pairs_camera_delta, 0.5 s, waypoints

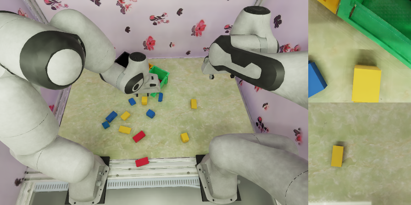R 296 -115 688, 3 52 85, 100 -6 0, 78. L -65 -45 898, 1 52 86, 100 -5 2, 51. Camera 851, 0 -51 -86

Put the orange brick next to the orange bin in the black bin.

L: position x=-3 y=+16 z=+5 rotation rx=+0.8 ry=+1.6 rz=+4.3 grip=+2
